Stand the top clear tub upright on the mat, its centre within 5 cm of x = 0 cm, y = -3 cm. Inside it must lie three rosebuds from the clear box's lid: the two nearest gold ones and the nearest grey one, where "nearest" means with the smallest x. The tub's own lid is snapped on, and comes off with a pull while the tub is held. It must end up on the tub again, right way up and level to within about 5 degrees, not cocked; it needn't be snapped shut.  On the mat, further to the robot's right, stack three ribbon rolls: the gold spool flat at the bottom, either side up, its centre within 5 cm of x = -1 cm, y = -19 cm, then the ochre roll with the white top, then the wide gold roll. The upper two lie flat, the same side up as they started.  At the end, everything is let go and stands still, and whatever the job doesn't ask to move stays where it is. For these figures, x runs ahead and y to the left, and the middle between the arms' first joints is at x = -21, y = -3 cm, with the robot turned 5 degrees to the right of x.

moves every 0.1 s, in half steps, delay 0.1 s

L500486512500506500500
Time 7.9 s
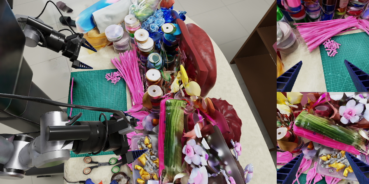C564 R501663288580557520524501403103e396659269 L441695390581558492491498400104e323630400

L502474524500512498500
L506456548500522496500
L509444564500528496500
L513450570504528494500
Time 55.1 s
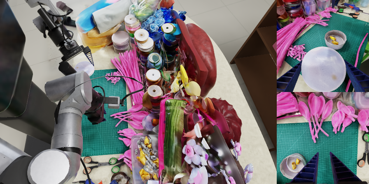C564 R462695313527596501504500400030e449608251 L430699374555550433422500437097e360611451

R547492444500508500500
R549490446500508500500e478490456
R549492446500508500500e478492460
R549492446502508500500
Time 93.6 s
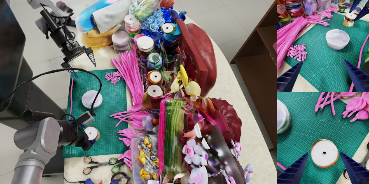C564 R442709300533591526563500422081e425615224 L432701375555550433423500437102e362613451

R504448492 L550472474502496502494
R512442484 L558470471502494502494
R514444482 L556468469500494500500
R520462470502498498509 L556470471502494502494
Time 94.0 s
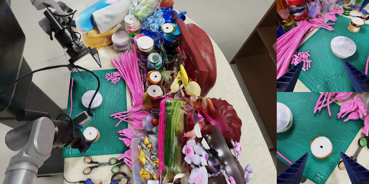C564 R442699297532591526563500422081e424607221 L442696370556552436425500434097e365616451

R528476452500498498509 L560468471502494502495
R531482440498500498505 L562462467502496500500
R535484442500502498507 L560466469502494502495
R533488440500502498506 L562464467502494502495
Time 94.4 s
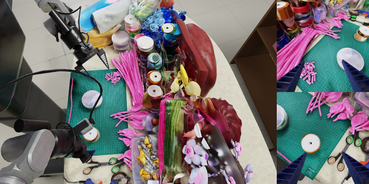C564 R446695287532591527564500423090e418594216 L454691364558555440428499430091e372623449

R535488438 L562466467502496500500
R531490440500500500506 L562464467502496500494
R531490442500500500506 L560466469502494502494
R531490442 L560466469502494502500
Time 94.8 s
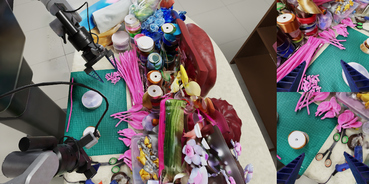C564 R451693276532591527564501423097e411584213 L465685359559557443431500428085e381629446

R524494456 L560466469502494502495
R518496468 L562468471502494502495
R514494476 L562468469502494502500
R512496484 L562468471502494502494
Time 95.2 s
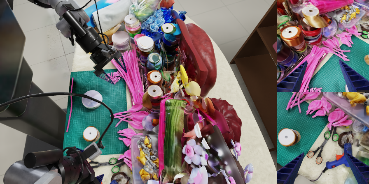C564 R455691266532591527564500423099e407579212 L478678352560560448435499424078e396635439

R506498496 L560468469502494502495
L560470471502494502500
L554472471502496502495
L546476476502496502495
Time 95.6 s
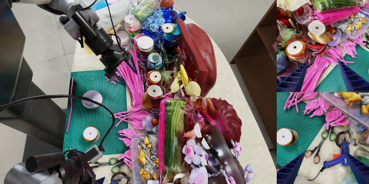C564 R456691265532591526563500423099e407578212 L491672346562562451438500421072e409637431

L538482480502496502500
L530486484
L524488488
L514494494502498500500
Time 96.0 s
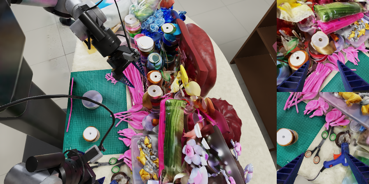C564 R456691265532591527563500423099e407578212 L498668342562563453440500420069e417636425

L510496494
L512494492
L512494494500498502500
L510496494
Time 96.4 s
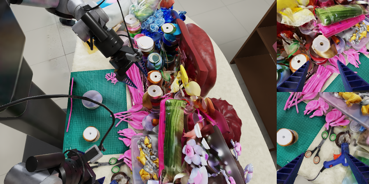C564 R456691265532591527563500423099e407578212 L501667341562563454441500419069e420636423

L510494494
L510494494
L510494494
L506498496
